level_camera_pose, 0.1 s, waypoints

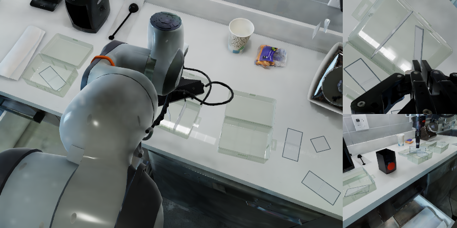R -22 852 483, -2 100 0, -95 -2 -32, 5. Camera 962, 0 89 45, 100 0 0
R494713371498600500405498468005

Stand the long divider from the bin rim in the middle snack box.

R495718371497600499405497468000
